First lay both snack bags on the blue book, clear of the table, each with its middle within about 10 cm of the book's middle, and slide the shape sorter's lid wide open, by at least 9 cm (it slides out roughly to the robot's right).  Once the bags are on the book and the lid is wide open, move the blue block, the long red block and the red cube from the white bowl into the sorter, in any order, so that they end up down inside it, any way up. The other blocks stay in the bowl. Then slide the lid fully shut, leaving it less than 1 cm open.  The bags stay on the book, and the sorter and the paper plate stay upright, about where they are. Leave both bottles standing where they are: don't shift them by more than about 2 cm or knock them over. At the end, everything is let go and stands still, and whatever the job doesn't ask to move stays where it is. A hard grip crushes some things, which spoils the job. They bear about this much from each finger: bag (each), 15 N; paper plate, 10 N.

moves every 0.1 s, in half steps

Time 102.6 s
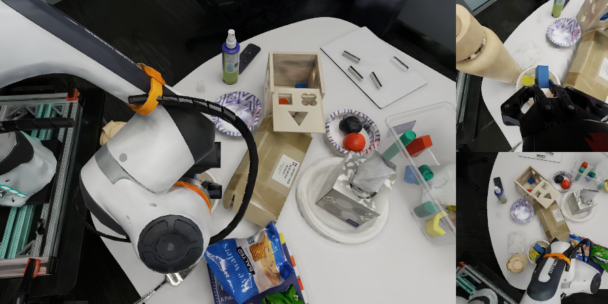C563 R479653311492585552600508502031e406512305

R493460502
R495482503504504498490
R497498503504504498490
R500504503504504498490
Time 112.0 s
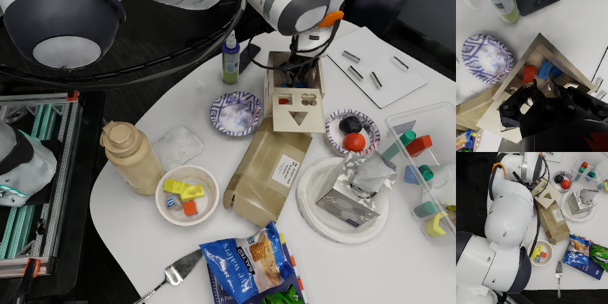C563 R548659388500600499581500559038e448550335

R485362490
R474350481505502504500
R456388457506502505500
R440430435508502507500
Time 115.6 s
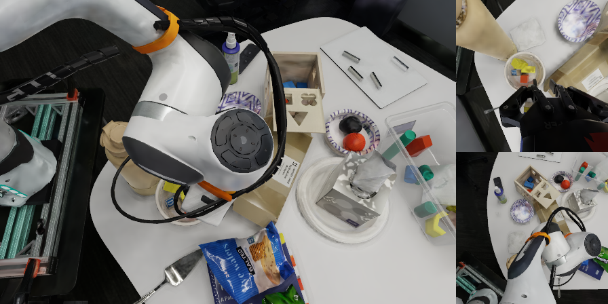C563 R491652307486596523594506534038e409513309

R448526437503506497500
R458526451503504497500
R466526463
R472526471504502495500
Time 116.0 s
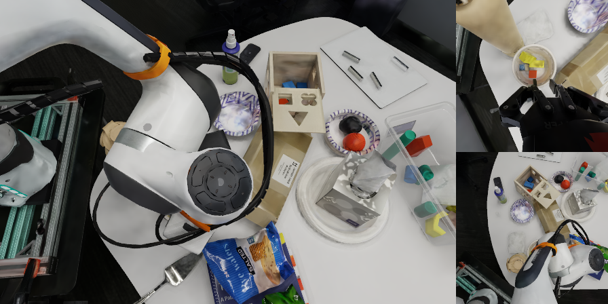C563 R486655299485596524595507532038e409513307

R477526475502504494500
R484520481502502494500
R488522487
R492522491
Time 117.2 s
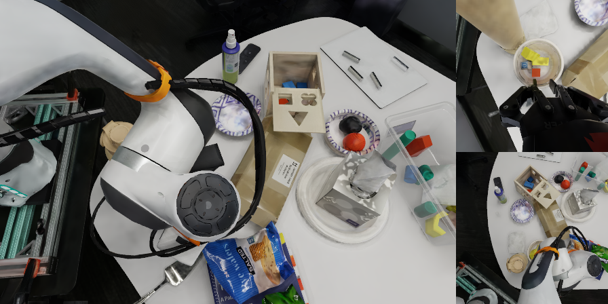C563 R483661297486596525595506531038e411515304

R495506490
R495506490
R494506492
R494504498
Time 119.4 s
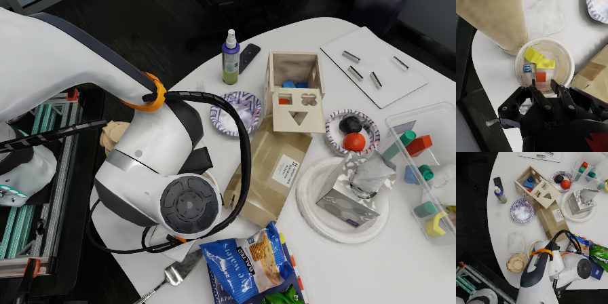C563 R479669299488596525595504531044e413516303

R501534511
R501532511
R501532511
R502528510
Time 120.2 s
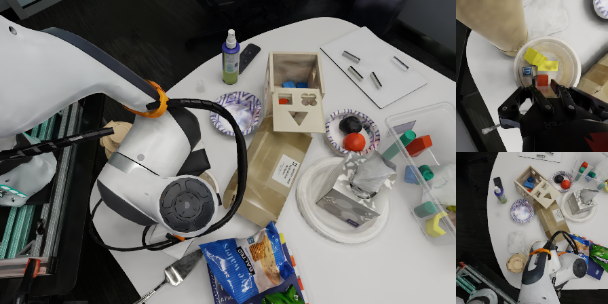C563 R478674301488596526595504531044e415518301

R502522504
R503518503
R503516503
R503514503
R503514503
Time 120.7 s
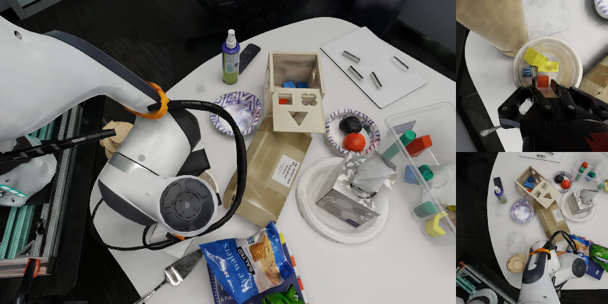C563 R477674302488596526595504531044e416519301

R504514501
R503510500
R504506495
R504502495
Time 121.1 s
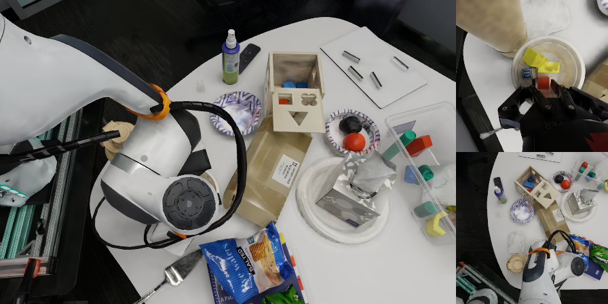C563 R477676302487596526595505530044e417520301

R504500495
hold
hold
hold
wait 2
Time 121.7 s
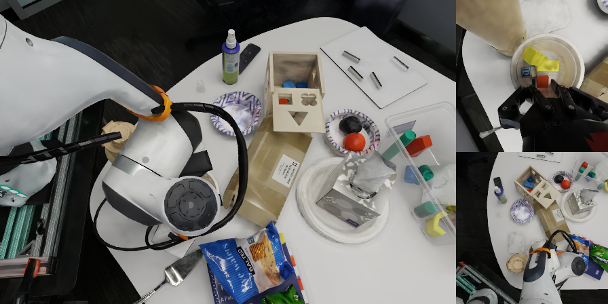C563 R478676302487596525595505530044e417520300

R499498502500500500476
R499498502500500500476
R499498502500500500470
R497498500500500500480
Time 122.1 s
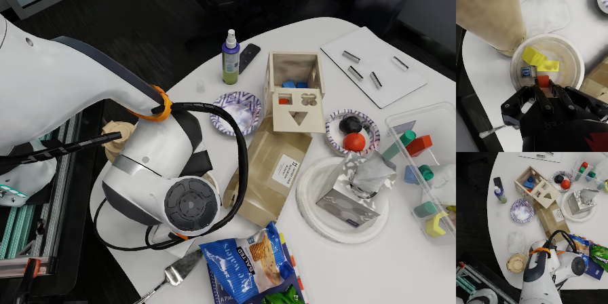C563 R478676302487596525595505530029e417520301

R497498500500500500483
R497498500500500500483
R497498500500500500483
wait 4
R496478502
R494458500
R493426502
R493398502
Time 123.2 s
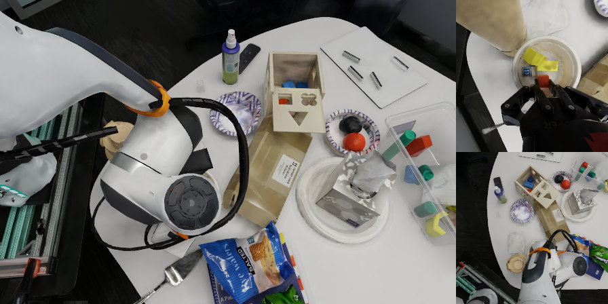C563 R478674301487596525595505530029e416519302

R493376505
R492364506
R490380505
R488402505
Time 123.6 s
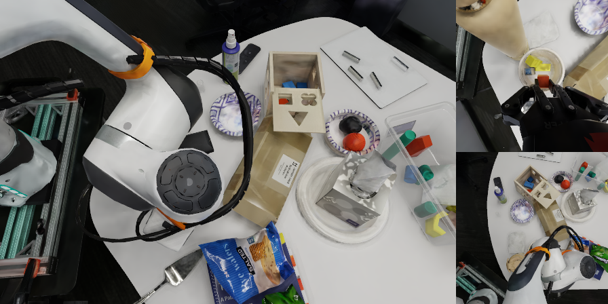C563 R479657301486596524595506530029e405511310

R486440504
R488470505
R490490505
R493498505
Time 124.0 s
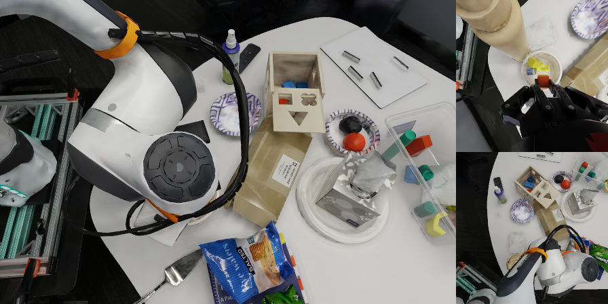C563 R478650301487596524595506529029e400509314

R497500503
R499498502
hold
R502496501
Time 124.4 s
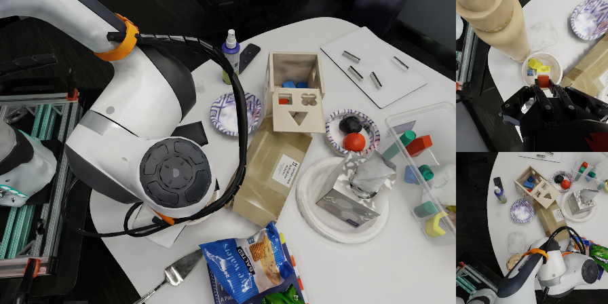C563 R477650302487596525595505530029e400509314

hold
hold
hold
hold
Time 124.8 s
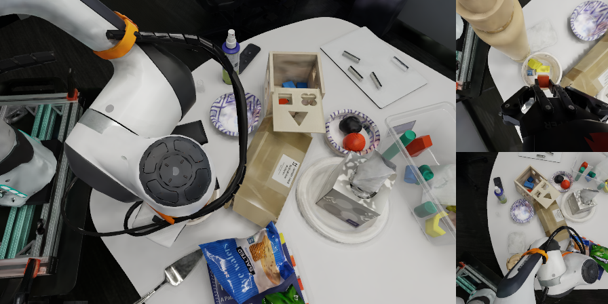C563 R477649302487596525595505530029e399508315

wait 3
R509484511498498499490
R519468521
R539442547495492496490
R559422566494490495490
R567422579491490495490
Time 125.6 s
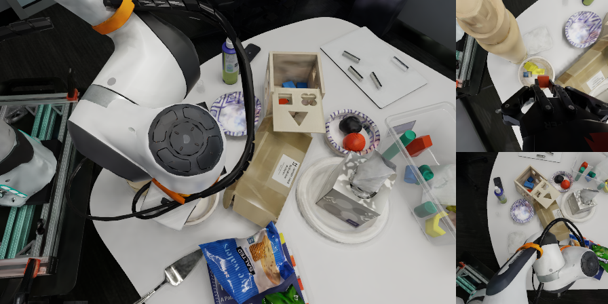C563 R482642308488597523594503535029e397507318

R568432580491494495490
R562446575493494496490
R546468548496498499490
R546478545494498500490
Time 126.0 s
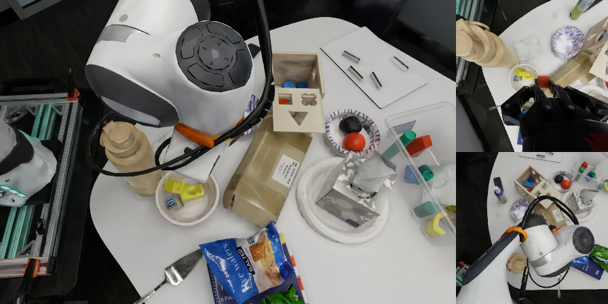C563 R489634319490597521592501539029e395507322

R552482547493498499490
R563480559492496501490
R555488550494496500490
R559494554494496500490
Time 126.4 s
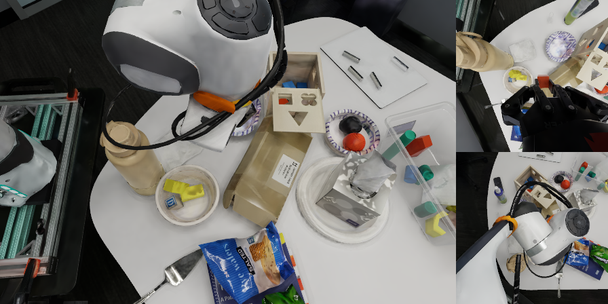C563 R495629326491598518591500542029e396507323

R564500555494496500490
R571502564493496499490
R561504552494498500490
R565506556494496500490
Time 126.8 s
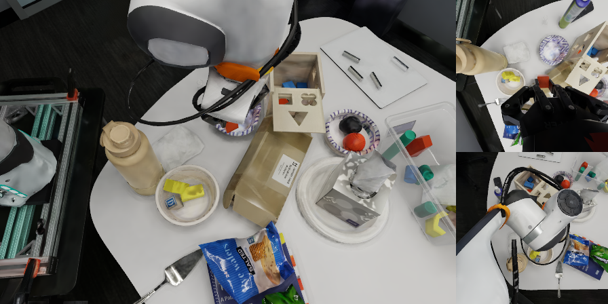C563 R502628336493599515589500546029e400508322

R571508558494496500490
R579508568494496500490
R565510556
R565512559496498499490
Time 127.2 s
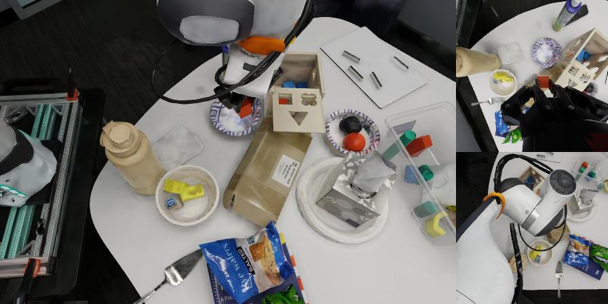C563 R510627344493599512587500550029e406510321

R570514560496496499490
R578512569493496499490
R564512558
R567514563494498500490
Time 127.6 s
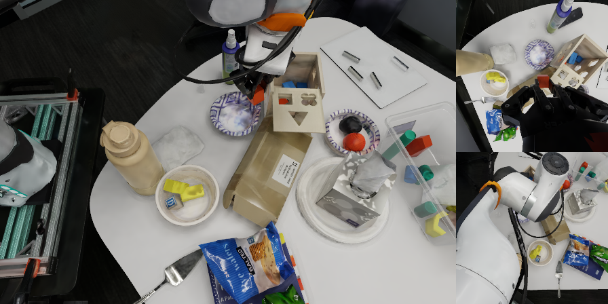C563 R517626353495599509585500553029e413513321

R571514564496496499490
R579514571494496498490
R567516557
R567518560494498500490
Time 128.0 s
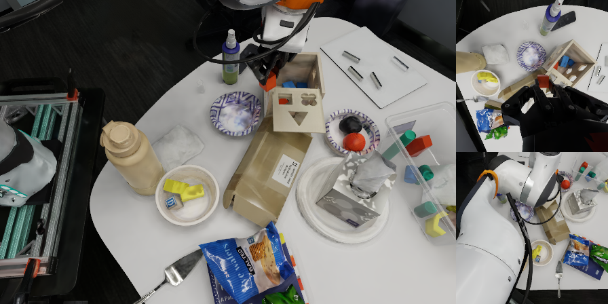C563 R523626361496600508583499556029e419517322

R573518563493498499490
R582516570493496499490
R568518556494498498490
R571522558494498498490
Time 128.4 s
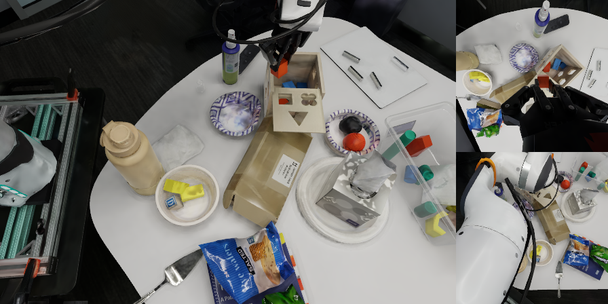C563 R531625371497600506580499560029e427522324

R574524558491498498490
R582524568491498498490
R568526556493500499490
R566544555494500498490
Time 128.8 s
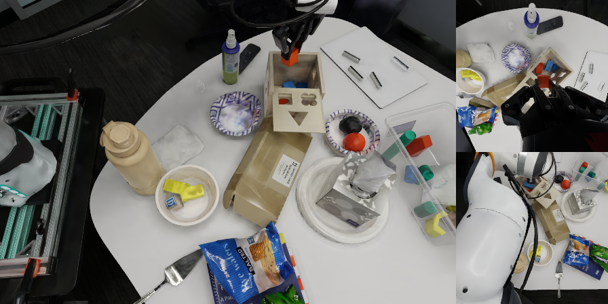C563 R537625379498600504578499563029e433528327

R568562553493500496490
R563566546493500496490
R554586539491502498490
R545600531493502499490
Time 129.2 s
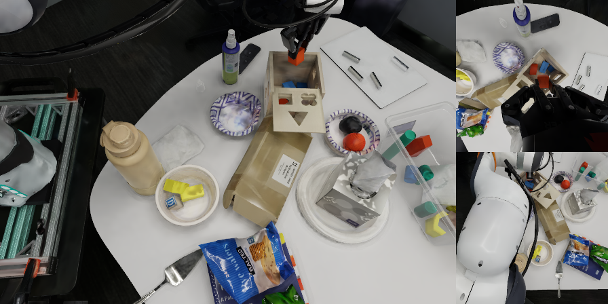C563 R543630385499600503576499564029e439535331

R537584519494504498490
R532590512495504496490
R529594509497504495490
R528604508497504495490
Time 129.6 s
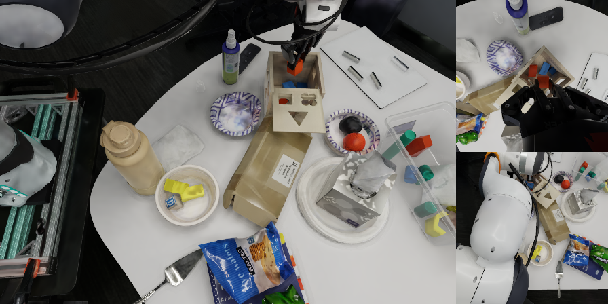C563 R544642386497600502576501565029e443542333

R523608510495504493490
R521590510494504495490
R518582510494504495490
R519570508495504493490
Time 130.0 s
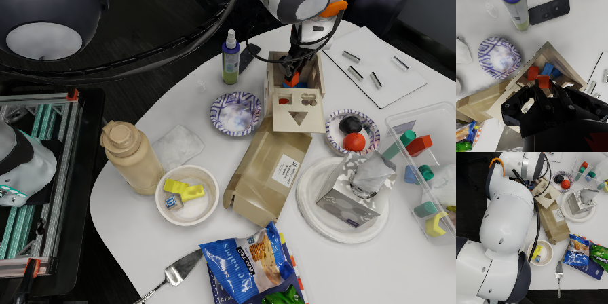C563 R544652386496600502576502565029e446546333

R522564508495504493490
R520560507495504493490
R519554508495504493490
R519550508495504493490
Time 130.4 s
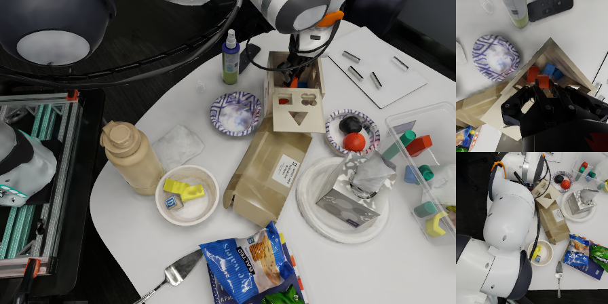C563 R545658386497600502576501565029e447548334

R519546508495504493490
R519546508495504493490
R519546508495504493490
R519548508495504493490
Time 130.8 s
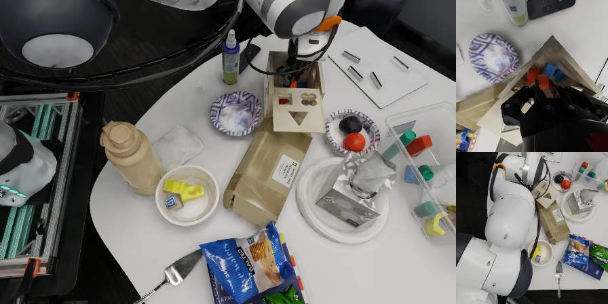C563 R545661386497600502577501564029e448550334

R519544508495504493490
R519538508495502493490
R519532508495502493490
R519528508495502493514
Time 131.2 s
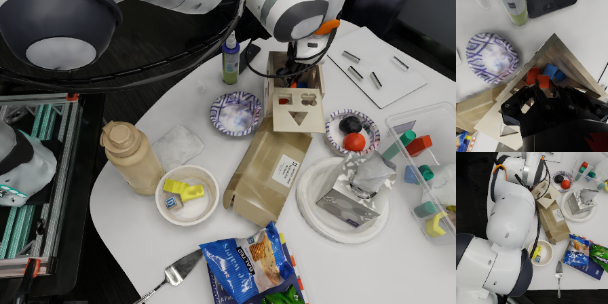C563 R545663386497600502577501564029e448551334

R519528508495502493508
R519528508495502493508
R515526507495504496500
R510520506
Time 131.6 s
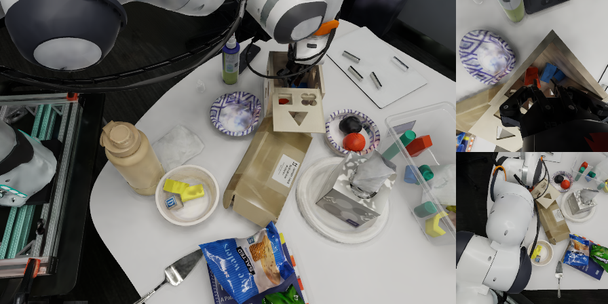C563 R546665387499600500577501564037e449552336

R507510504
R501506498
R498506496
R495506496
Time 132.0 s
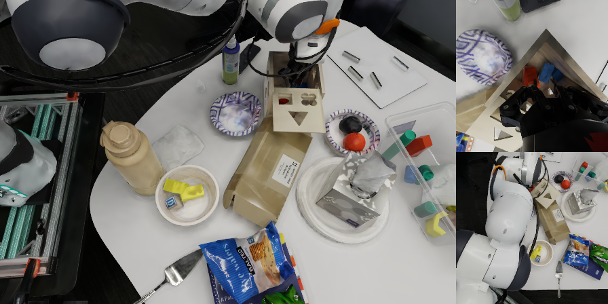C563 R548665388500600500578500563037e449554337

R495506496
R495506496
R495506496
R495506496
R495506496
R495506496
R495506496
R495506496
R495506496
R495484496
R495462496
R495428496
R494396495
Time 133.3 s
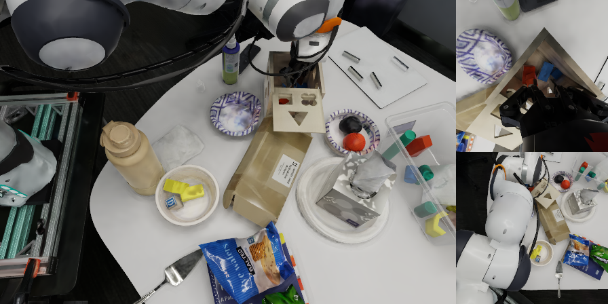C563 R549663388501600500578500563037e449553337

R490358497
R484334500
R479332479502498504463
R473340455503498505463
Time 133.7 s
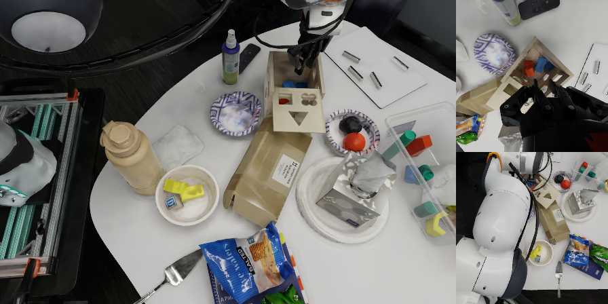C563 R550646387502600498579500561034e446546337

R470384427503496505466
R468426409505496507475
R463458399505496507484
R459478428505496507493
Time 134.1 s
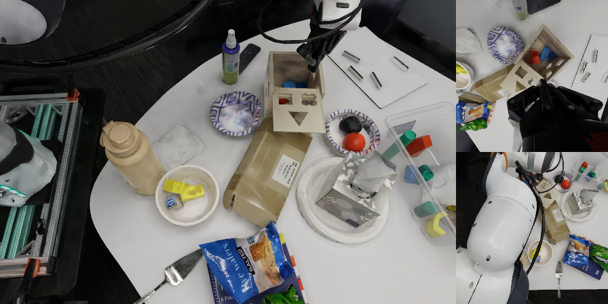C563 R551633373501600498580500560000e442539331

R461484432503496505500
R462484433505494504500
R465484425504494501500
R467482440504494501500
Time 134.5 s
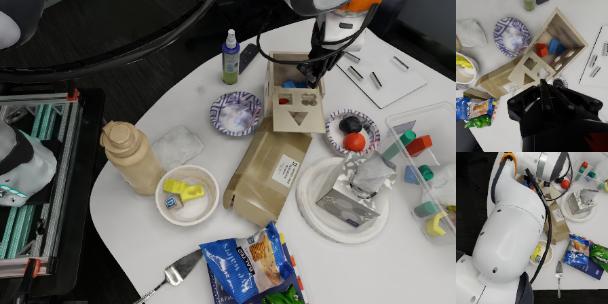C563 R550634362500600498580501559000e440536326

R467486432504496501500
R466488429
R467492416
R468490436
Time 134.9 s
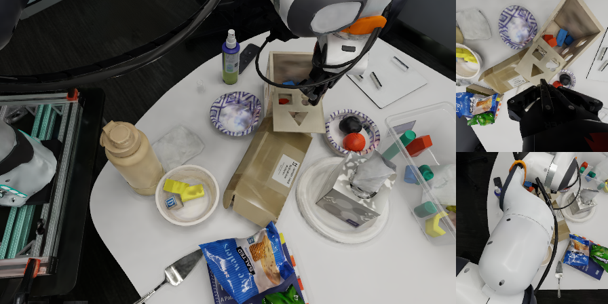C563 R549635350499600498581502559000e439534322

R468496433504496501500
R468500433503498500500
R469506423
R470500443
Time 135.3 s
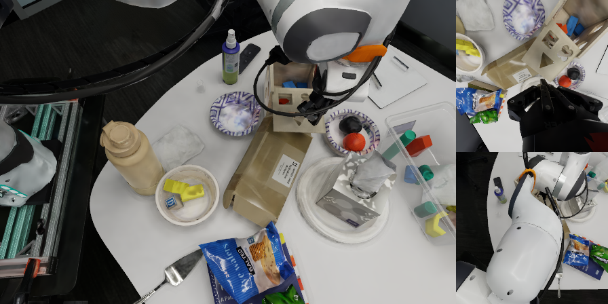C563 R549638339499600498582502558000e438533319

R471518454506496500500
R472530465506496500500
R473534474506496500500
R475538486504496501500
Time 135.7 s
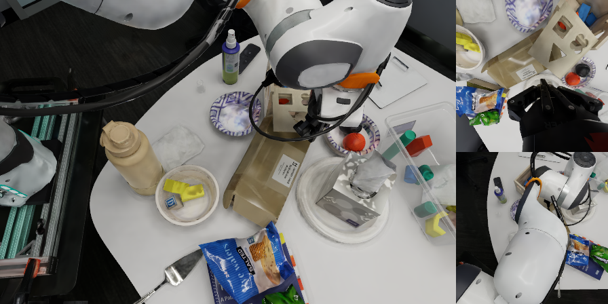C563 R547643333499600498582502557000e437533316

R481536497506494500500
R485532505506494500500
R486526507504494498500
R489514504503494500500
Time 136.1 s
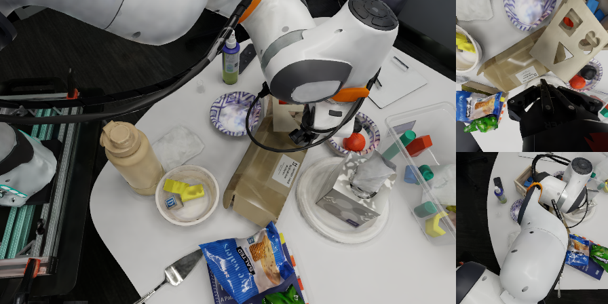C563 R546650333499600499582501557000e439535316

R489508504
R490506502
R492506503
R492510503
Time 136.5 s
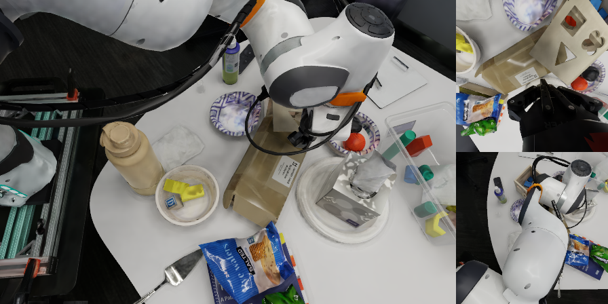C563 R546653333499600500582501557000e440536315

R492512503
R492506503
R493500502
R492494501
